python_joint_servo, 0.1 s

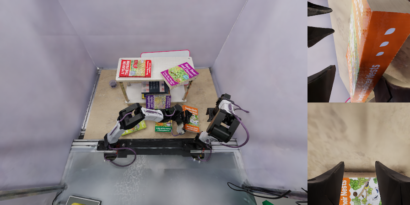R joints -33 82 48 -50 6 60, 195 -419 52, 1 -15 -99, -100 6 -2, 51. L joints -69 126 80 13 19 99, 197 -258 69, -3 -85 -53, -7 53 -85, 60. Camera -176 -3 952, 49 1 -87, 0 -100 -1
right.servo_j([-0.574, 1.427, 0.829, -0.865, 0.110, 1.039])
right.gripper.move(0.051)
left.servo_j([-1.200, 2.205, 1.390, 0.230, 0.336, 1.719])
left.gripper.move(0.060)

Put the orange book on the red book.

right.servo_j([-0.575, 1.434, 0.832, -0.868, 0.135, 1.011])
right.gripper.move(0.050)
left.servo_j([-1.224, 2.177, 1.569, -0.125, 0.258, 1.823])
left.gripper.move(0.052)
